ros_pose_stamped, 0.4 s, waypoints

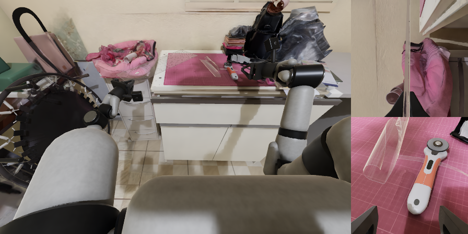R 615 -275 91, 88 31 -35, 33 -94 0, 52. L 609 270 28, 93 -36 4, 4 -1 -100, 3. Base. Camera 63 60 346, 69 0 -72, 0 -100 0
right_pose: {position: {x: 0.6149, y: -0.2748, z: 0.0906}, orientation: {x: -0.808, y: -0.140, z: -0.564, w: 0.095}}
right_gripper: {position: 0.0519}
left_pose: {position: {x: 0.6087, y: 0.2701, z: 0.0283}, orientation: {x: -0.391, y: 0.574, z: -0.593, w: 0.408}}
left_gripper: {position: 0.0030}
base: {forward: 0.0000, left: 0.0000, turn_left: 0.000}

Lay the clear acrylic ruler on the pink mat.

right_pose: {position: {x: 0.6149, y: -0.2750, z: 0.0906}, orientation: {x: -0.808, y: -0.141, z: -0.564, w: 0.095}}
right_gripper: {position: 0.0523}
left_pose: {position: {x: 0.6039, y: 0.2541, z: 0.0400}, orientation: {x: -0.407, y: 0.552, z: -0.583, w: 0.435}}
left_gripper: {position: 0.0000}
base: {forward: 0.0000, left: 0.0001, turn_left: 0.001}
